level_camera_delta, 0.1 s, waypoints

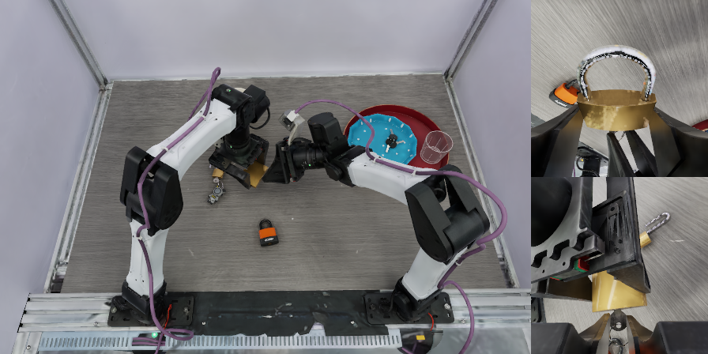R -14 832 478, -88 44 19, 43 53 73, 19. L -58 839 491, -4 100 0, 48 1 88, 67. Camera 954, -2 87 49, 100 3 0

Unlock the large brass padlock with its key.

R497506505457492524493 L497500498498501499459
